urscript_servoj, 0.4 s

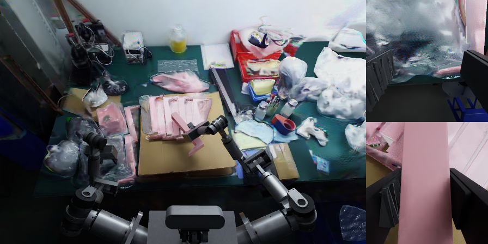R joints 160 -95 -98 -67 22 94 7, 517 -9 180, 43 32 -84, 60 -80 0, 38. L joints 48 90 -103 -110 -18 147 -26, 349 444 139, 1 -3 -100, 1 -100 3, 72. Camera -111 36 1289, 53 -1 -85, 0 -100 1
servoj([2.8005, -1.6510, -1.7036, -1.1754, 0.3836, 1.6455, 0.1161]) # right
rq_move(120) # right
servoj([0.8343, 1.5623, -1.7921, -1.9245, -0.3164, 2.5637, -0.4481]) # left
rq_move(0) # left

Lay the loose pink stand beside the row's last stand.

servoj([2.8122, -1.6246, -1.6232, -1.0921, 0.1391, 1.6581, 0.3534]) # right
rq_move(255) # right
